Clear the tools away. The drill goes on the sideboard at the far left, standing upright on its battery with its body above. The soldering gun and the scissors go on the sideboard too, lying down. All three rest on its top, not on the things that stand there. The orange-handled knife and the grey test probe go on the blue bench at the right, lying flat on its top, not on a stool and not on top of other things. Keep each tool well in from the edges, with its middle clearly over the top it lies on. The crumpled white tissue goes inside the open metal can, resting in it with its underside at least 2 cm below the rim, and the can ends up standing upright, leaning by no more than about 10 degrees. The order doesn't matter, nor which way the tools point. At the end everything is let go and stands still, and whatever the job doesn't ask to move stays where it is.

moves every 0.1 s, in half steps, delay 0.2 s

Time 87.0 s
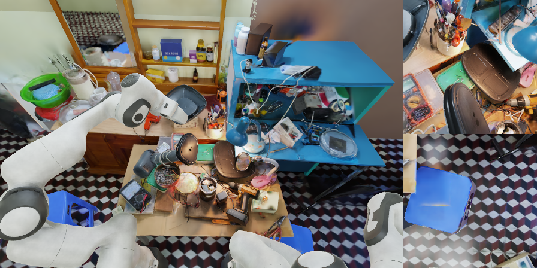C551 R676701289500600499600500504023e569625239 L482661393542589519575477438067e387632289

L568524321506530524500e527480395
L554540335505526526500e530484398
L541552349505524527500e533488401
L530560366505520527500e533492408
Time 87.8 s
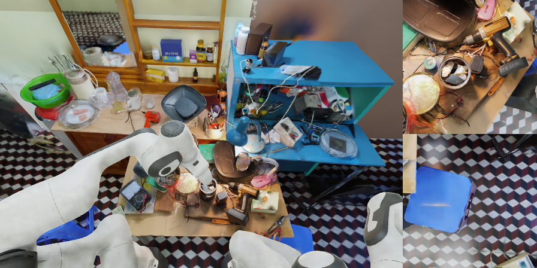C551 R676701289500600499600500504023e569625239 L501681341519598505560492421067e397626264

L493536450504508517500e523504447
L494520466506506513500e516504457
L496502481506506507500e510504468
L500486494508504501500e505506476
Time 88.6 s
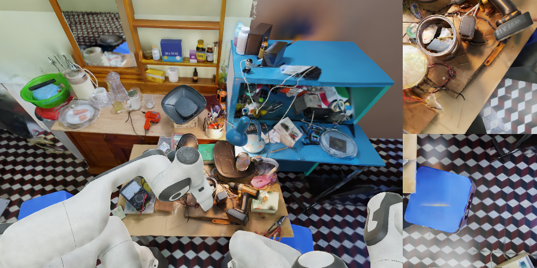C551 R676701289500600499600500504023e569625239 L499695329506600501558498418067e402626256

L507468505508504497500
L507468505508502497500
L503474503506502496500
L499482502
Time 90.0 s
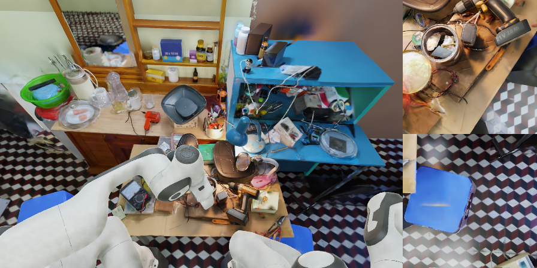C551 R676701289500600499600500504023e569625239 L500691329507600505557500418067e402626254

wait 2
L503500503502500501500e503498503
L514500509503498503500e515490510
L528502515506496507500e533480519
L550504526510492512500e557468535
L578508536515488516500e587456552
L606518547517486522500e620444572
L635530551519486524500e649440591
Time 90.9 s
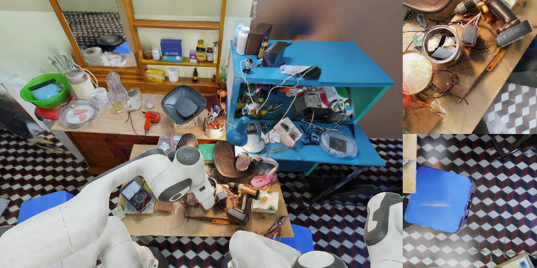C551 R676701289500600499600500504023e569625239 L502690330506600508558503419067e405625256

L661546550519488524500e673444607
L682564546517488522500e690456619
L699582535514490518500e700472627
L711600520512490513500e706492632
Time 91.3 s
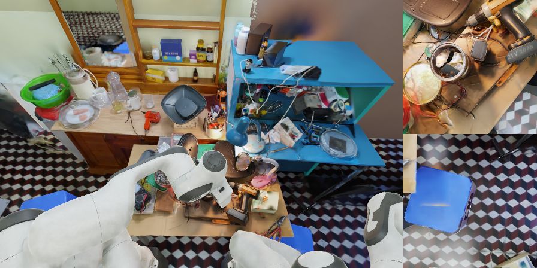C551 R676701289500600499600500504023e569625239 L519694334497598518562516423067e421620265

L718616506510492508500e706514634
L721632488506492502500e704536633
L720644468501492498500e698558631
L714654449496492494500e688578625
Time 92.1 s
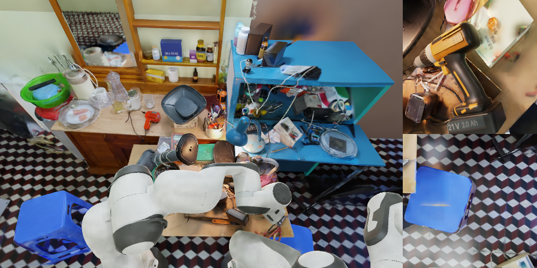C551 R676701289500600499600500504023e569625239 L572728325494598521566520428067e468627294

L636626430480482484500e609618578
L619612436480482486500e592612567
L599596443482482487500e576602554
L582576454485484490500e560588544
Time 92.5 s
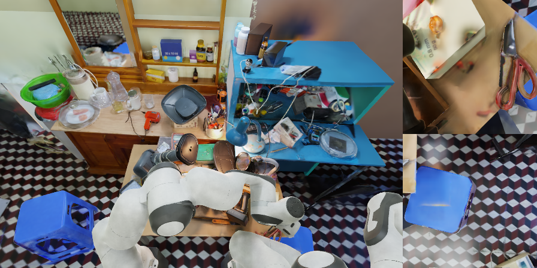C551 R676701289500600499600500504023e569625239 L590746314500599512572509431067e483640305

L562556468488488491500e543568533
L544538480492490493500e530548522
L530526488496492494500
L523520490497494497500
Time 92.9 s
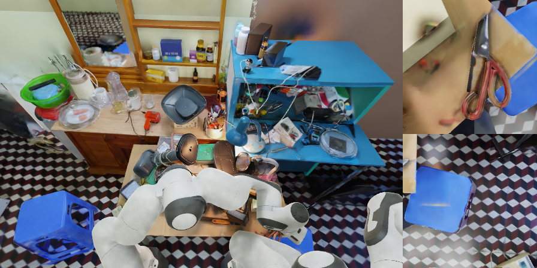C551 R676701289500600499600500504023e569625239 L597753310503600506575502434067e489648309

L519518488
L518520487
L516522487
L515520489
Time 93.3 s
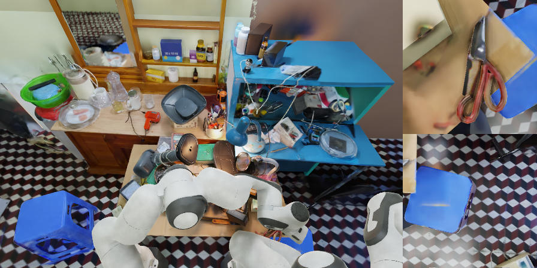C551 R676701289500600499600500504023e569625239 L598753310504600506576501435067e490650310

L513518494
L509510499
L504504501
hold
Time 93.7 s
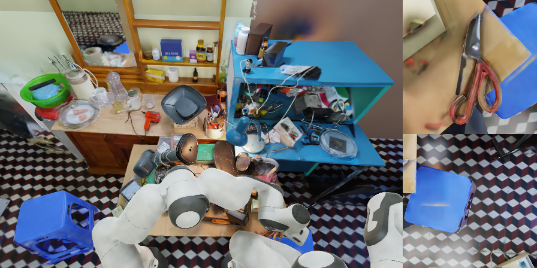C551 R676701289500600499600500504023e569625239 L600756308504600505577500436067e491652311

L498494499
L496494499
L496496499
L496496500
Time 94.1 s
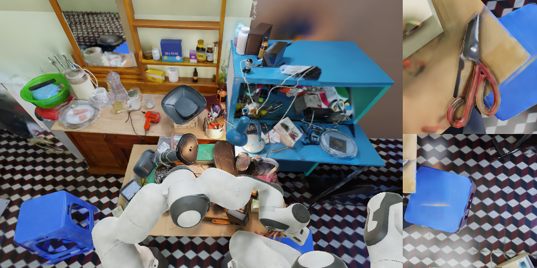C551 R676701289500600499600500504023e569625239 L601756308504600504577499436067e492653311

L496496500
L496496500
L496496500
L496496500
L496496500
L494498500
L494498500
L494500500
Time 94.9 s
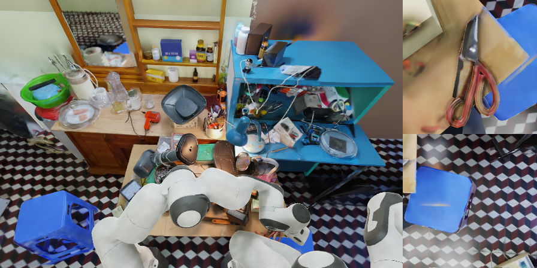C551 R676701289500600499600500504023e569625239 L601756308505600505577499436067e491653311

L494500500
L496502500
hold
hold
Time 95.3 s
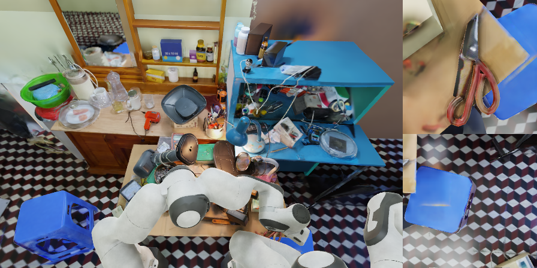C551 R676701289500600499600500504023e569625239 L600755308504600505577500436067e491652311

hold
hold
hold
hold
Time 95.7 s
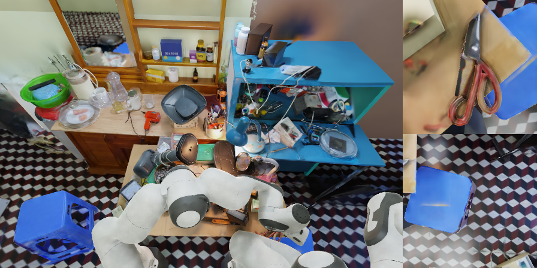C551 R676701289500600499600500504023e569625239 L600756308504600505577500436067e491652311

L515520516503492497494
L530540533508484495494
L546558548511478494500
L548552536507482492500
L560562534507482492496
L566570536508480490500
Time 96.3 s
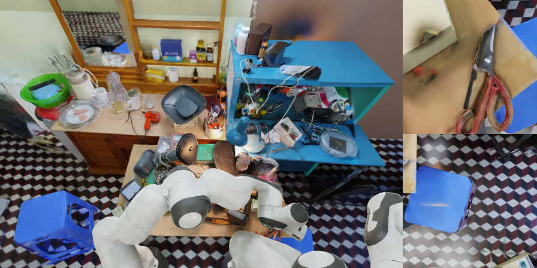C551 R676701289500600499600500504023e569625239 L601759315504599511583502444058e493655310

L571578544508476490500
L563566532505482491505
L558568528505486493500
L551566524505488493500
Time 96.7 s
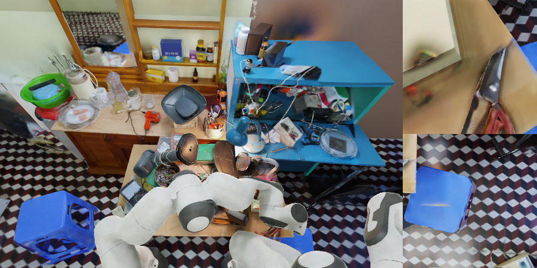C551 R676701289500600499600500504023e569625239 L606767321506599516588502453052e498661310

L547562522505490493500
L544558519505492493500
L537546510502494494500
L532542506502498494500
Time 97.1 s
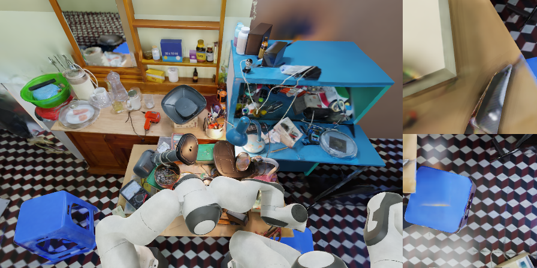C551 R676701289500600499600500504023e569625239 L610774324506598518591502459054e501668310

L527538502
L523538500
L522538500
L522538500
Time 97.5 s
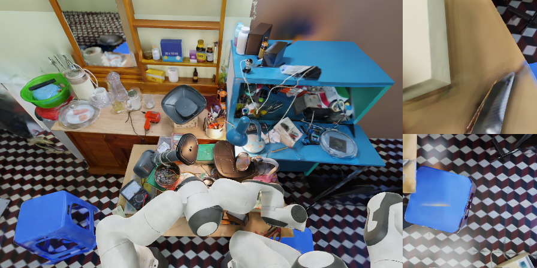C551 R676701289500600499600500504023e569625239 L611777325507598519592502460054e503672310

L522538500
L522538500
L520532499
L520528499
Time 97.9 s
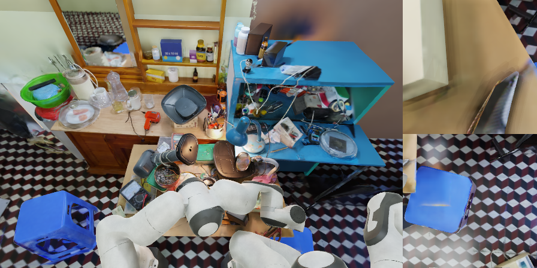C551 R676701289500600499600500504023e569625239 L611780326507598519592502460054e504674310

L520522499
L520520499
L520518497
L520518497
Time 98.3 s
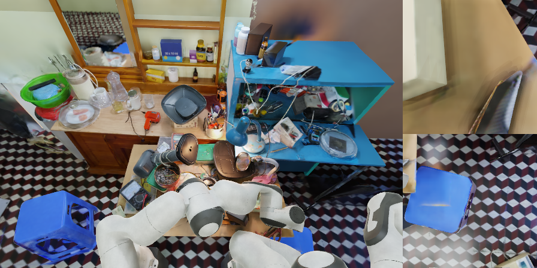C551 R676701289500600499600500504023e569625239 L611781326507598519592501460054e504675310

L518518498
L513514499
L506508500
hold
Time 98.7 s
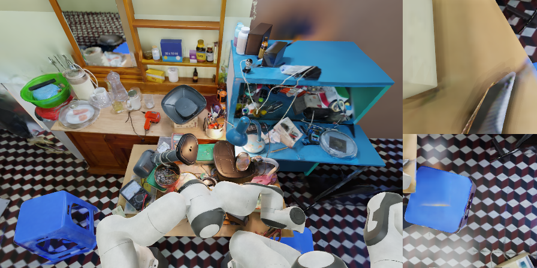C551 R676701289500600499600500504023e569625239 L614783325508598519591500460054e505677309

L499496502
L497494501
L497494501
L496496499
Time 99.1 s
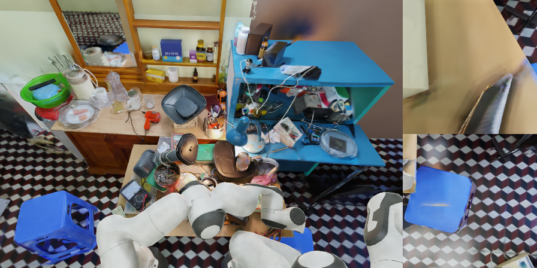C551 R676701289500600499600500504023e569625239 L614784325509598519592500460054e505679309

L496496499
L496496499
L496496499
L496496499
L496496499
L496496499
L496498499
L494498498
L494500498
L494500498
L496500500
hold
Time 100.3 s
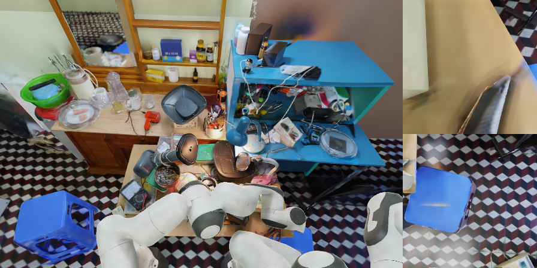C551 R676701289500600499600500504023e569625239 L614784325509598519591500460054e505679309

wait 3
L497502501
L497504501
L499508502
L499508502
L499510502
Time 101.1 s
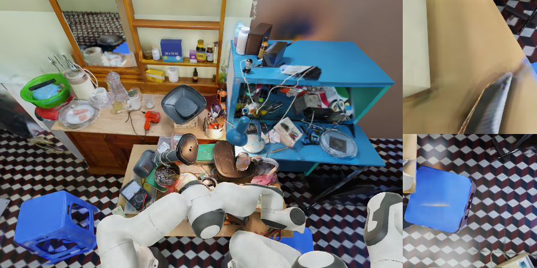C551 R676701289500600499600500505023e569625239 L614784325508598519591500459054e505678309

L502512501
L502512501
L504514500
L504516500
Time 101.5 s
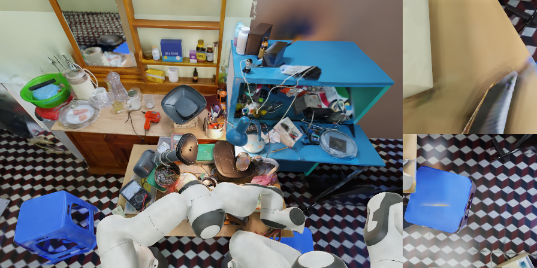C551 R676701289500600499600500505023e569625239 L613784325508598520591501459054e505678309

L506516500
L507518498
L509520499
L509522499
L509524499
L511524500
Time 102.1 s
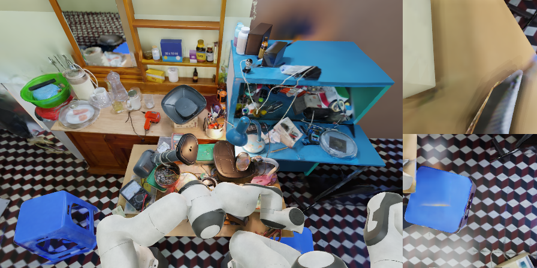C551 R676701289500600499600500505023e569625239 L613785326507598520591502459054e505678309

L500500500500500500500
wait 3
L500500500500500500495
L500500500500500500495
L500500500500500500495
L500500500500500500493
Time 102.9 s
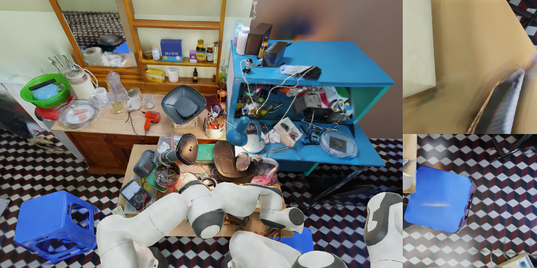C551 R676701289500600499600500505023e569625239 L612785326507598520591502459045e505679309

L500500500500500500493
L500500500500500500493
L500500500500500500493
L501500498500500500493
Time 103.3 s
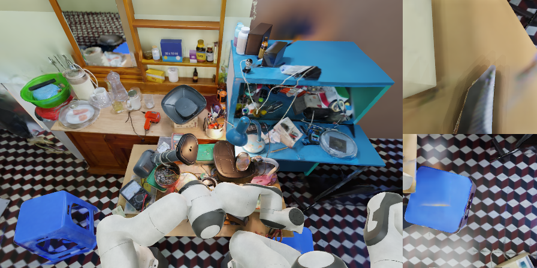C551 R676701289500600499600500505023e569625239 L612785326507598520591502459036e505679309

L501500498500500500493
L501502498500500500493
L501502498500500500495
L501502498500500500495
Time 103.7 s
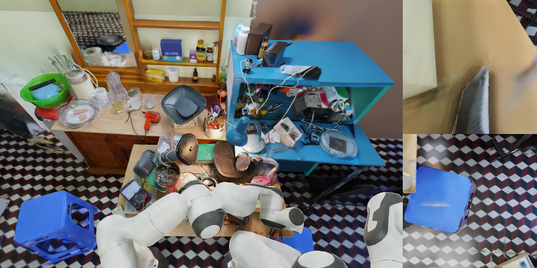C551 R676701289500600499600500505023e569625239 L612785326507598520591502459028e505678309

L501502498500500500506
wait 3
L497454497489492502500
L493408497479486505500
L484366498469480508500
L476338502465478508500
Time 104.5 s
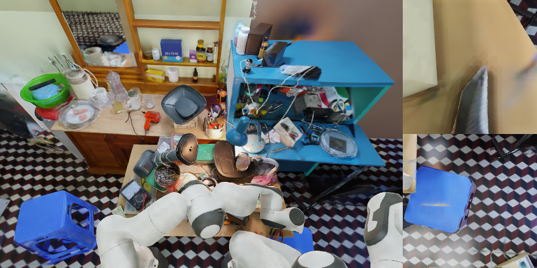C551 R676701289500600499600500505023e569625239 L612783325505598517592502462027e504676310

L450338502470474506500
L427350500475470503500
L401372496484464502500
L380388495490456503500
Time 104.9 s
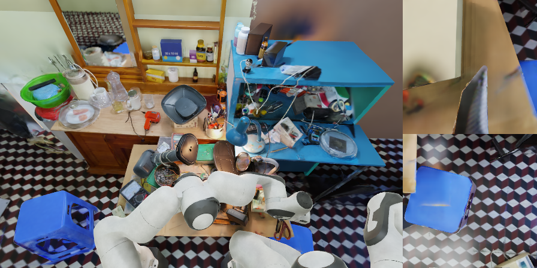C551 R676701289500600499600500505023e569625239 L609759326501600504597500475027e497664313

L367396494493454502500
L361398494496452500500
L360398496496452499500
L361398499497452497500
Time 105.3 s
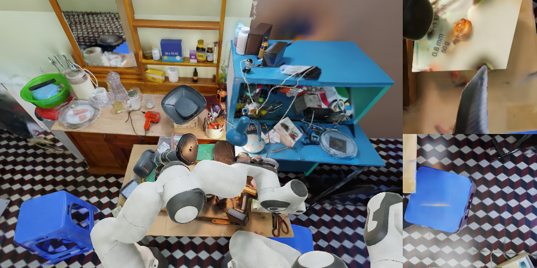C551 R676701289500600499600500505023e569625239 L593743326499600501600501497027e484646312

L363398501500450496500
L364398504500450494500
L364400508500450494500
L365402513500450494500
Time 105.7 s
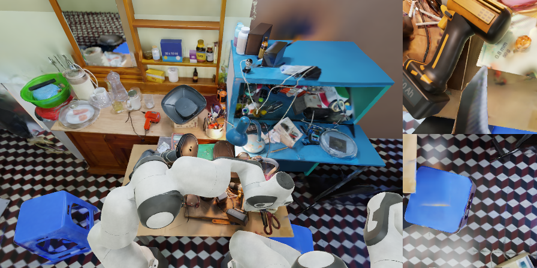C551 R676701289500600499600500505023e569625239 L573730326497600499598503522027e468630303

L378412516500454494500
L393422517500460494500
L406430516500464494500
L438448511500474494500
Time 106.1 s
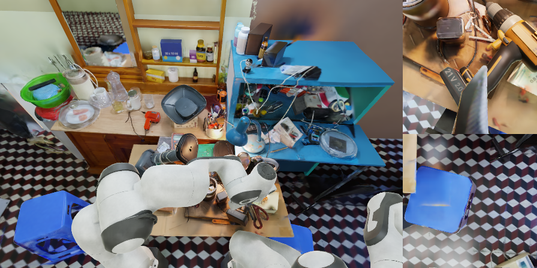C551 R676701289500600499600500505023e569625239 L555718329497600500590503543027e454621289

L441450514498474493500
L440450516498472493500
L432446521497468490500
L449450517497474490500
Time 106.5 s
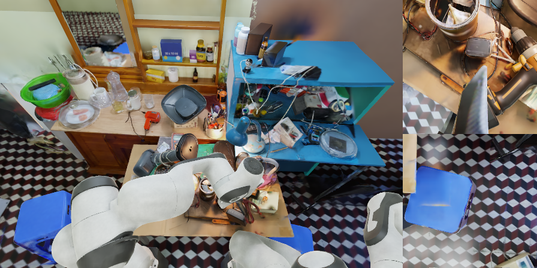C551 R676701289500600499600500505023e569625239 L543712331496600501583503555027e446618278

L443448519499474491500
L439446520499474491500
L431444523497470490500
L448452519497476490500
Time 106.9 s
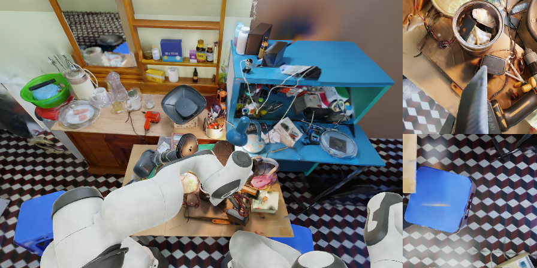C551 R676701289500600499600500505023e569625239 L533708335496600501575503566027e441617271

L445452522498476489500
L444454524498474489500
L435452529498470489500
L451456522498476489500
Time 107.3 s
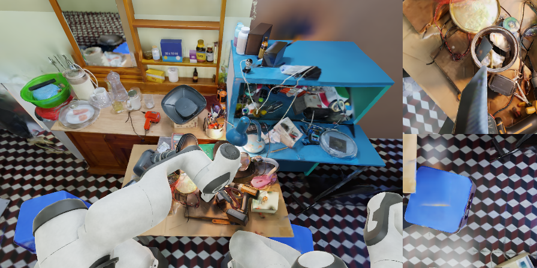C551 R676701289500600499600500505023e569625239 L523703339495600501566503575027e437618265

L448456523498476489500
L447456527498474489500
L438456532498472489500
L454460525500478489500
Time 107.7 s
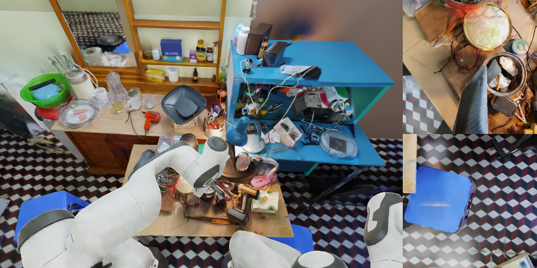C551 R676701289500600499600500505023e569625239 L512700344495600500555503583027e434618260

L451460528500478489500
L446458529500476489500
L437456536500472489500
L450460530502478490500
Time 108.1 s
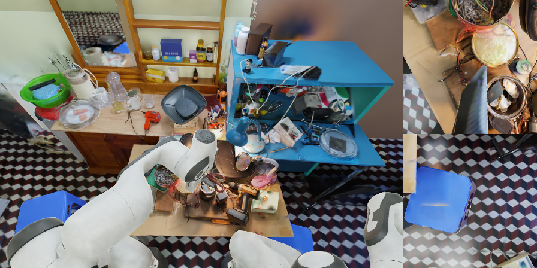C551 R676701289500600499600500505023e569625239 L503697349496600499544503590027e432619257

L447460533502478490500
L444460534503478493500
L433458541503474493500
L449462534503480493500
